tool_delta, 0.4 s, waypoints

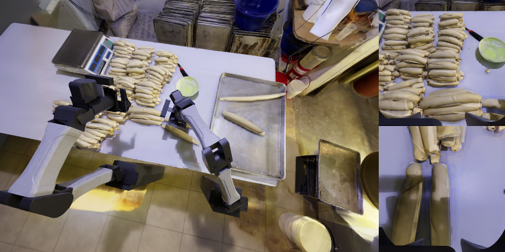R -34 744 272, -26 96 10, 27 -3 96, 60. L -327 563 299, 15 68 72, 98 0 -20, 74. Camera 794, -1 95 31, 100 1 0

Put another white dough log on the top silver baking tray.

R485495532507494500501 L500500500500500500500
